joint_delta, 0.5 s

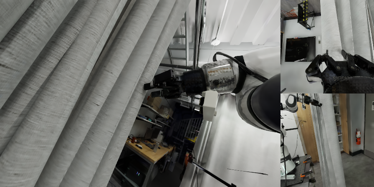R joints -4 -57 29 -154 13 164 14, 440 187 585, 90 7 -44, -6 100 3, 58. Camera 233 463 495, 65 -73 19, -73 -54 42

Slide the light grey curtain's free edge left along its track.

R539378456518484313489529
